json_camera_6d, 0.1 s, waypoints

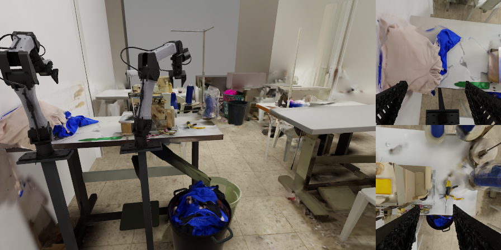R -66 -249 1236, -3 77 64, 98 -9 16, 56. L -772 -237 1066, -10 64 76, 98 -8 19, 94. Camera 466, 0 -94 -34
{"right": {"position": [-0.066, -0.249, 1.236], "rotation": [-0.177, -0.634, 0.753, 0.984, -0.089, 0.156], "gripper": 0.056}, "left": {"position": [-0.772, -0.237, 1.066], "rotation": [-0.186, -0.765, 0.616, 0.978, -0.083, 0.193], "gripper": 0.094}}

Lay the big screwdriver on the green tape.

{"right": {"position": [-0.034, -0.222, 1.243], "rotation": [-0.169, -0.519, 0.838, 0.986, -0.094, 0.140], "gripper": 0.056}, "left": {"position": [-0.772, -0.237, 1.066], "rotation": [-0.186, -0.765, 0.616, 0.978, -0.083, 0.193], "gripper": 0.094}}
